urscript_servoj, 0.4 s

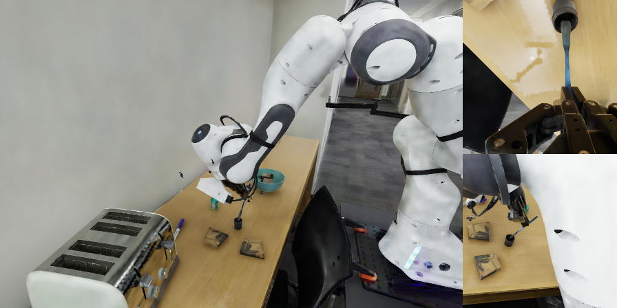R joints 44 38 -37 -118 -11 129 126, 522 -32 130, -21 -53 -83, 94 -35 -1, 7. Camera 240 706 607, 39 -85 -37, -90 -43 2
servoj([0.7688, 0.6562, -0.6440, -2.0530, -0.1863, 2.2489, 2.2041])
rq_move(236)

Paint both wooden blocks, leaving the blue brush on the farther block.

servoj([0.7078, 0.6401, -0.5972, -1.9644, -0.1280, 2.2099, 2.0752])
rq_move(254)
